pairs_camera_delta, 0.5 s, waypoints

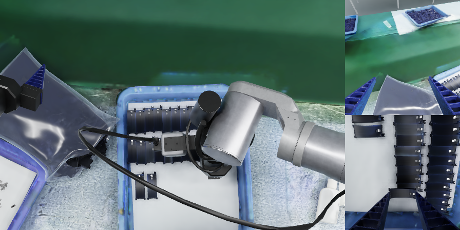R 71 77 1133, -17 25 95, -5 -97 25, 51. L -270 -95 943, 28 -63 73, 94 32 -9, 103. Camera 1156, 0 -25 -97

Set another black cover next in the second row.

R: position x=+15 y=-11 z=+5 rotation rx=-0.3 ry=-0.1 rz=+0.9 grip=-7
